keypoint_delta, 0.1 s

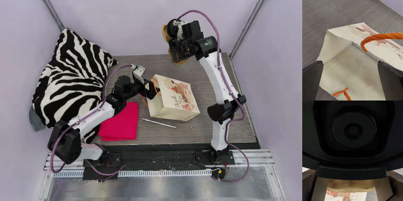R 119 614 617, -26 65 71, 93 -2 37, 62. L -15 712 503, 74 19 64, 67 -20 -72, 87. Camera 952, -3 87 50, 100 3 0

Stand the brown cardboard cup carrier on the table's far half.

R468526518487500503538497507 L470520535507493485509480502
